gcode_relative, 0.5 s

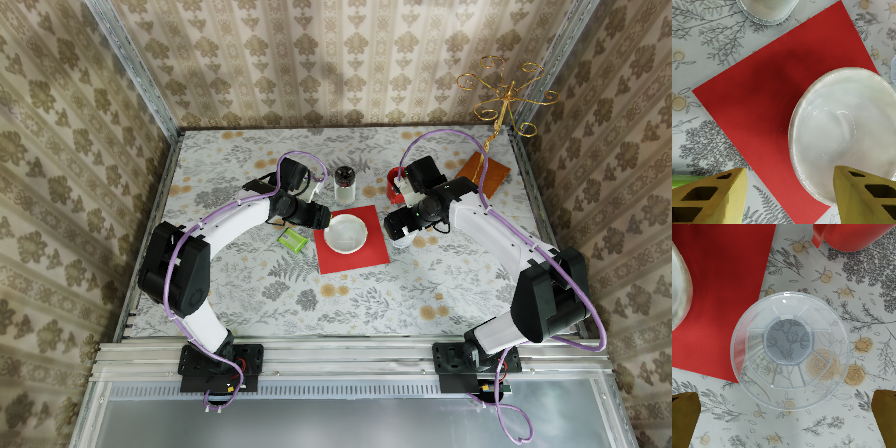R 307 -162 129, 32 15 -94, 42 -91 0, 93. L 335 74 99, 25 -45 -86, -39 -86 34, 45. Camera -160 6 933, 50 2 -87, 0 -100 -2

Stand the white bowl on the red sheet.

T1 G91 G1 X-4.9 Y-2.3 Z14.4 A-0.1 B0.6 C-0.1 S93.0
T2 G91 G1 X-2.5 Y7.2 Z14.4 A-0.1 B0.2 C-0.1 S44.9
